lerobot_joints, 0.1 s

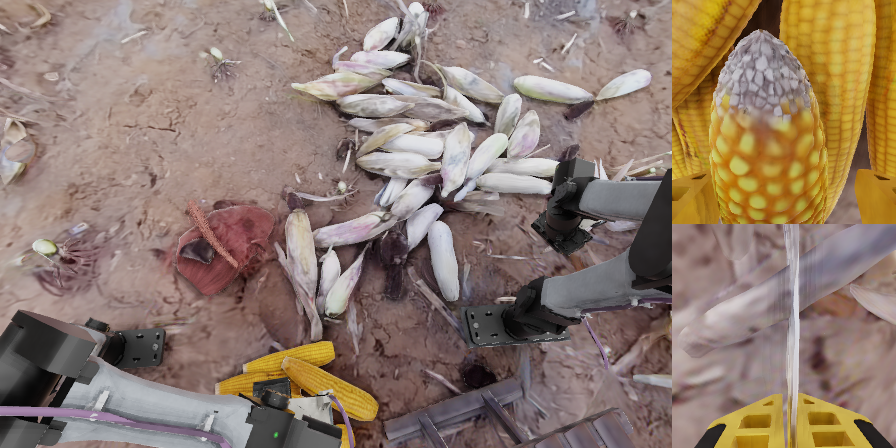R joints -24 87 30 -24 28 40, 173 -561 261, -7 -49 -87, -90 -34 26, 1. L joints -112 114 74 -53 1 -27, -131 86 271, 1 6 -100, -100 -8 -1, 63. Camera -81 -1 991, 41 -6 -91, -7 -100 4
{"right_j1.pos": -24.0, "right_j2.pos": 87.1, "right_j3.pos": 30.0, "right_j4.pos": -24.2, "right_j5.pos": 28.2, "right_j6.pos": 40.1, "right_grip.pos": 2, "left_j1.pos": -112.3, "left_j2.pos": 114.4, "left_j3.pos": 74.4, "left_j4.pos": -53.4, "left_j5.pos": 0.9, "left_j6.pos": -26.9, "left_grip.pos": 68}

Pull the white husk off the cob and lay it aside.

{"right_j1.pos": -24.0, "right_j2.pos": 88.1, "right_j3.pos": 27.2, "right_j4.pos": -19.4, "right_j5.pos": 32.8, "right_j6.pos": 39.2, "right_grip.pos": 0, "left_j1.pos": -112.2, "left_j2.pos": 114.2, "left_j3.pos": 74.6, "left_j4.pos": -53.1, "left_j5.pos": 1.0, "left_j6.pos": -26.9, "left_grip.pos": 68}
